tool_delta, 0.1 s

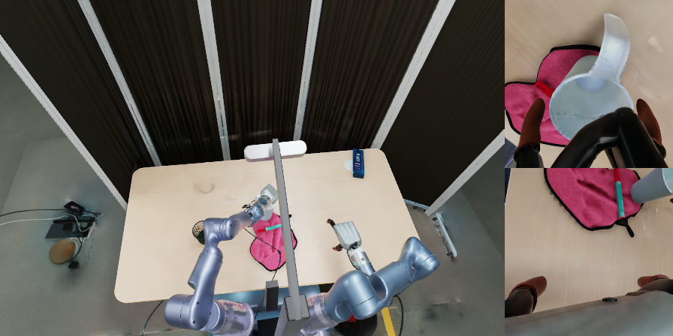R 299 1214 497, -45 86 25, -16 -35 92, 94, tips -9 77 137, -12 157 142, -21 86 87, -36 86 75, -51 88 65. L 32 1295 683, -2 97 -23, 60 20 77, 94, tips 33 70 133, 46 151 137, 39 78 83, 51 81 67, 66 79 55. Camera 1397, -2 82 57, 100 3 0

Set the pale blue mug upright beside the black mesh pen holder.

R500500500500500500505t500501499i500500500 L501500506499499499462t498507496i501490501
